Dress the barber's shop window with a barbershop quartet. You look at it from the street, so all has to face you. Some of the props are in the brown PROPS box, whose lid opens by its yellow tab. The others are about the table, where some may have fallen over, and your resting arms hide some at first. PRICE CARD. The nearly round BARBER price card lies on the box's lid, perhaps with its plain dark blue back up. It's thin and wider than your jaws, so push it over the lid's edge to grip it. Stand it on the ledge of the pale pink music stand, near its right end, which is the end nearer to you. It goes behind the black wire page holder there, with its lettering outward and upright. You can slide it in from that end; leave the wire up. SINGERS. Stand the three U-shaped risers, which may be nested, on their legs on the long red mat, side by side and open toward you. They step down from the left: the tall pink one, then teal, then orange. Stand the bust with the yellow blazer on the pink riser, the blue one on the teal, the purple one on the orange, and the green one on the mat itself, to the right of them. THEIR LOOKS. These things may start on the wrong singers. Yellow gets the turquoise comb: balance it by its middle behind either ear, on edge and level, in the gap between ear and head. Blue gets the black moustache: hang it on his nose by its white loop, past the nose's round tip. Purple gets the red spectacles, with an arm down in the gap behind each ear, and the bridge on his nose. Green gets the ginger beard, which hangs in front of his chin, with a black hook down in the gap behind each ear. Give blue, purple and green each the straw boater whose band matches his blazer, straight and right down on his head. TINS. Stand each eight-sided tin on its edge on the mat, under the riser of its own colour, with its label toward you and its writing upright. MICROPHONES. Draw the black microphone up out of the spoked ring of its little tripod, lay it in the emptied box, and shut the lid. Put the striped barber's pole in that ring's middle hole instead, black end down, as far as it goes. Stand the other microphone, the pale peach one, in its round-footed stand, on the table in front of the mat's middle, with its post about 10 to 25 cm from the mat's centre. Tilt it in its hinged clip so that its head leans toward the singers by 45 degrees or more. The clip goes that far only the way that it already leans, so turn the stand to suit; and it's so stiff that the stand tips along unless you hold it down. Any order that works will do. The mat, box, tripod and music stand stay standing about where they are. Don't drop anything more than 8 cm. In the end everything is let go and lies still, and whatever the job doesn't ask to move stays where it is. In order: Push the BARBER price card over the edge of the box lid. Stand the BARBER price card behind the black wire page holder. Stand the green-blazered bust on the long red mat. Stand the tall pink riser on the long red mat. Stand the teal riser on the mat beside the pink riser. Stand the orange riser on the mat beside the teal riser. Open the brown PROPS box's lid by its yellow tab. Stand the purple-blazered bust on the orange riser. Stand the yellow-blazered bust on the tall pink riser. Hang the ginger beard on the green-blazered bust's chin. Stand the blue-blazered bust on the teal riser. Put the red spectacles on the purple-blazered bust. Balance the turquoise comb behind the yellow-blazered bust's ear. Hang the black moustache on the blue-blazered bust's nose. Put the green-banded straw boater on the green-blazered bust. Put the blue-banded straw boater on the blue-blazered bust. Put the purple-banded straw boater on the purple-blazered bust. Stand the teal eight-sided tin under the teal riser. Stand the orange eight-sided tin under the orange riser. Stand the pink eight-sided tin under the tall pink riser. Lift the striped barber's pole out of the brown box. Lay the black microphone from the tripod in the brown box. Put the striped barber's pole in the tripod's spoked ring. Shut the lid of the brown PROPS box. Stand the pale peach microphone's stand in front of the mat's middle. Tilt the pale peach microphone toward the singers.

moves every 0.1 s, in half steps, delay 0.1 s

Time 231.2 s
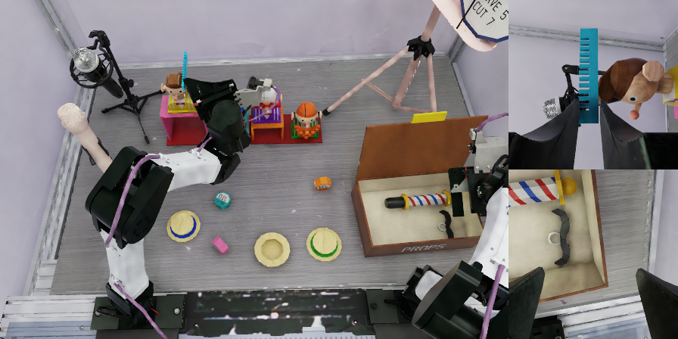C560 R615706346518588544598482497086 L457673414460494591505599509018

R498498503 L492494509
L490492508
L492490509
L492490509
L492490509
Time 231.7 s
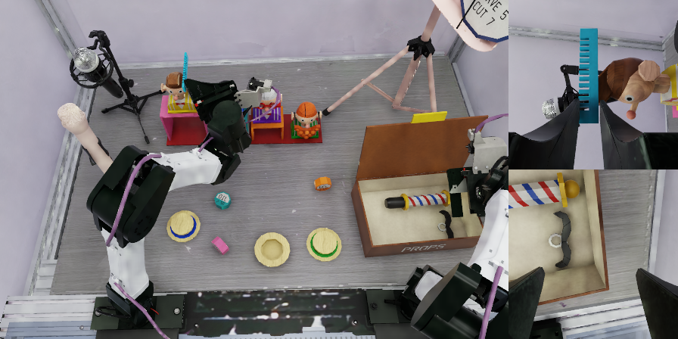C560 R615705347518587546598481498086 L456674414460494591505600509018

L493490507
L497490505
L501494503
L502496501
hold
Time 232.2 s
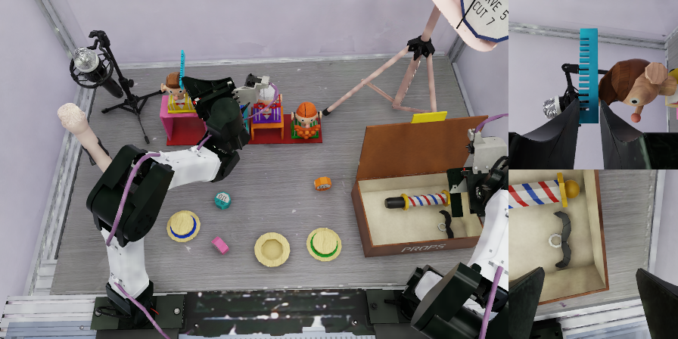C560 R615705347518587546598481498086 L455672415458493591505599510018

hold
hold
hold
hold
hold
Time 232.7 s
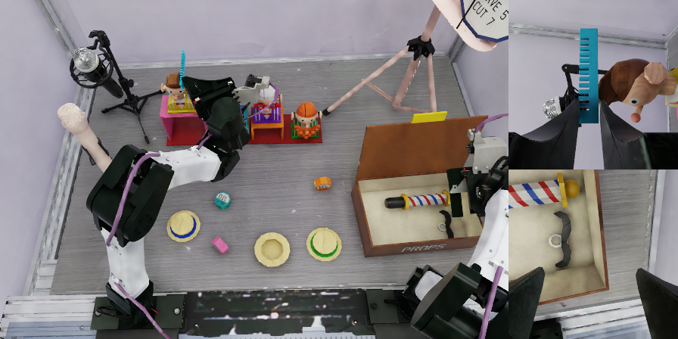C560 R615705347518587546598481498086 L455673415458494591504600509018

R501502498499502502460 L514506497499504502490
R501502498499502502460 L528514495496506502490
R500502500499500502460 L531522494495506504490
R498502499500500500479 L527532496492506504490
R493524496490500508484 L516538498491504506490
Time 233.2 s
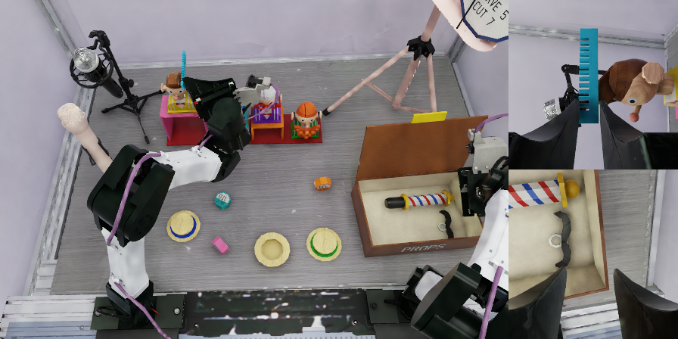C560 R615705347518587546598481498035 L457674415459494591504600508018

R487546494483500515494 L502538501491500506490
R488546492482500517500 L498532499492500504490
R490550493487502513500 L498532499492500504490
R492542497494502506500 L499532497492500504490
R494540498 L499534497492500504490
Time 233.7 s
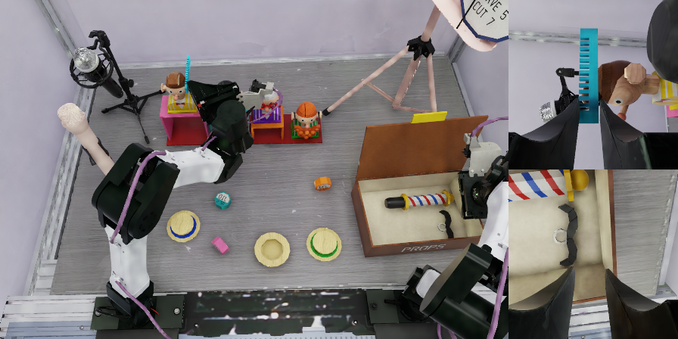C560 R614712346512592538599487499029 L458677416459496591502600505018

R498538503 L498534496492500504490
R502522508 L498530496495500504490
R505516511 L496526495
R505514511 L496524495
R502518508 L496522495
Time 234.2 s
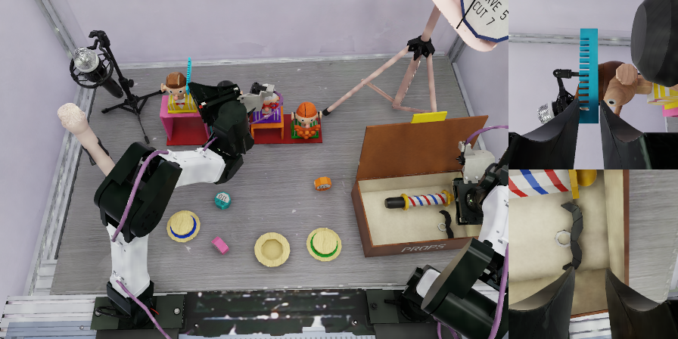C560 R613718345511592537599489499029 L458679416459497591500600503018

R501522506 L496518495
R501522506 L496518495
R501518506 L496518495
R502512508 L496514495
R502504508 L497506498
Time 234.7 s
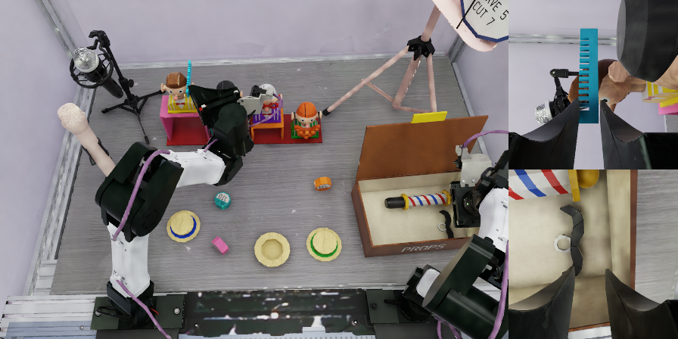C560 R613722345511592537599489499029 L457682415459498591499600502018

R502502508
R501502506 L500496500
R499502504
hold
hold
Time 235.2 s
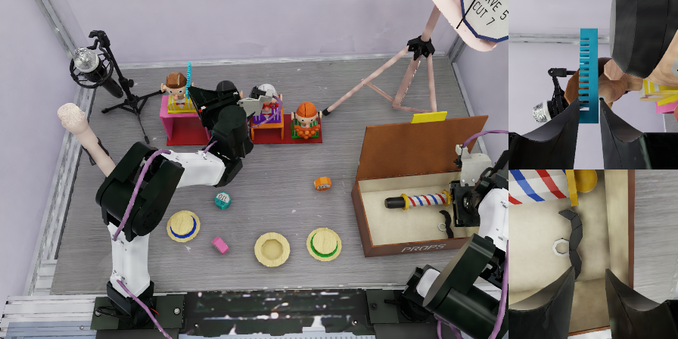C560 R613722345511592538599488499029 L457682415459498591500600502018

hold
hold
hold
R498514496494500506500 L503504499497500501490
R494528491487500508500 L506512499
R491538489482500512500 L506518499496502502490
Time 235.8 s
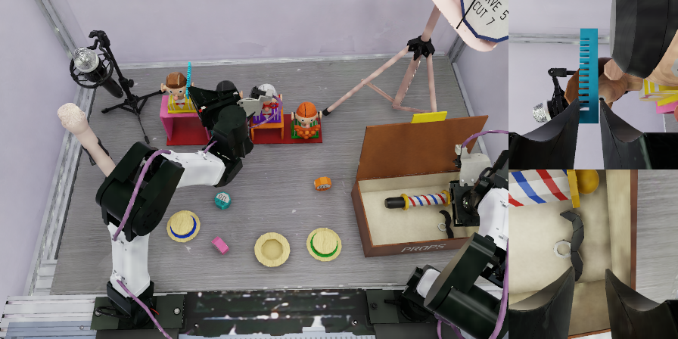C560 R613723345510592537599489499029 L457682415459498591500600502018

R492536487485500512500 L507522500495502504490
R494524491487500508500 L507522500495502504490
R496518492491500506500 L507516500
R496516492491500506500 L506510499
R496514492492500504500 L506508499
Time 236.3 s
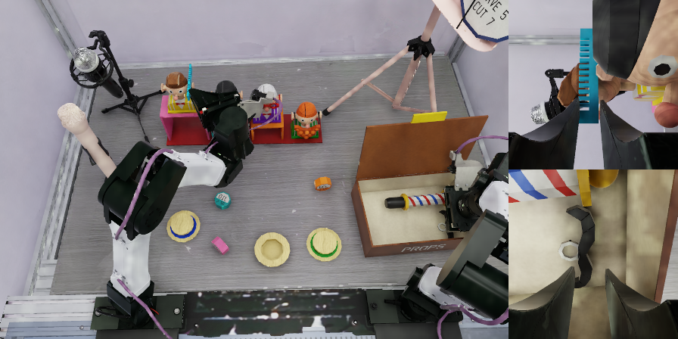C560 R611729344504596527600496499029 L457684416459499591498600501018

R496514492492500504500 L506508499
R496514492492500504500 L506508499
R495514489491500506500 L506506499
R497510491492500504500 L504504498
R497504493
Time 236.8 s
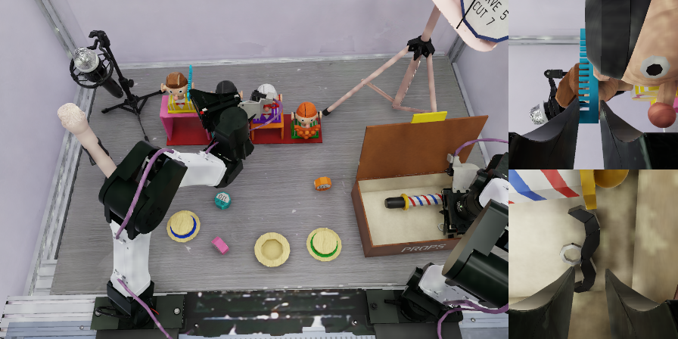C560 R610733342500597523600500499029 L457684416459499591498600500018

R499500494
R501498496
R501498496
R501498496
R501498496
R499498497
R499498497
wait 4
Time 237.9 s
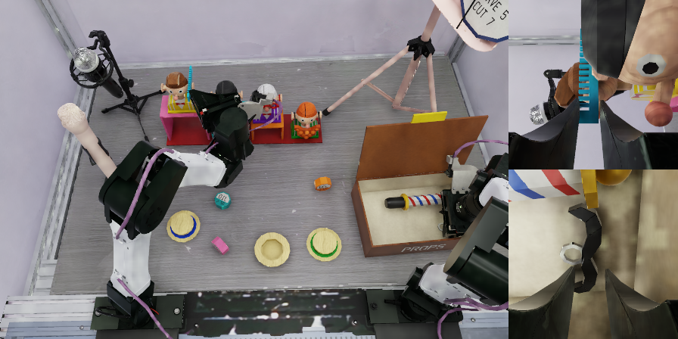C560 R610733342500598521600500499029 L457685415459499591498600500018

hold
hold
hold
R503498502
R502498504503500499471 L500500500500500500525
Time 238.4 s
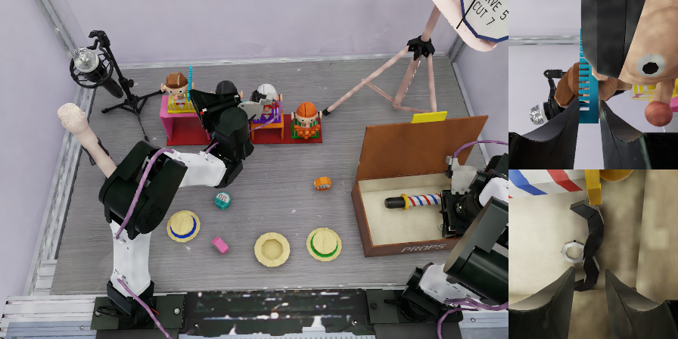C560 R610733341499598521600501499029 L457685415459499591498600500018

R502498504503500499471 L500500500500500500525
R502498504503500499482 L500500500500500500523
R502498504503500499489
R502498504503500499489
R501498503503500499489
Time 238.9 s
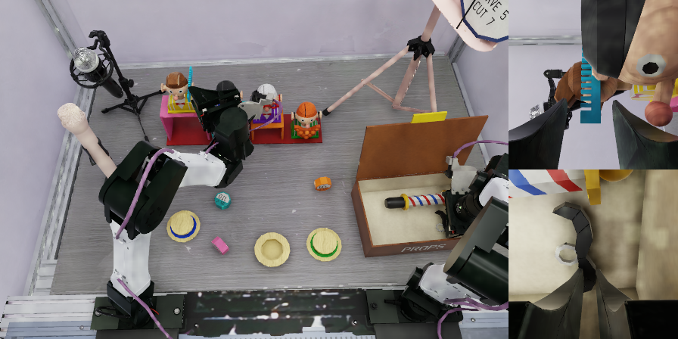C560 R610733341499598521600501499012 L457685415459499591498600500041

R501498503
R501498503
R501498503
R501486506508500496490 L503488478502498497500
R501476506513500492490 L505476457507496493500
R503460509519500486490 L511474433507494493500
R503454509523500484490 L516464419509494489500
